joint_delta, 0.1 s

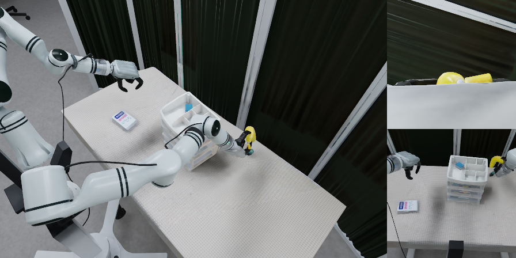R joints 67 -92 69 -33 -121 -55 -182, 665 -271 185, 99 -14 9, 5 -30 -95, 30, tips -16 94 116, -34 120 141, -33 83 87, -45 85 69, -60 79 59. L joints -50 -41 -37 -124 -12 38 83, 432 218 247, 0 -1 -100, 94 -34 0, 35, tips -11 93 119, 6 123 147, 14 81 85, 30 85 76, 47 83 69. Camera 79 -583 967, 43 48 -76, 75 -67 0

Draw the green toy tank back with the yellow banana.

R561480504621526510429470t500500500 L500500500500500500500506t500500500i500499500
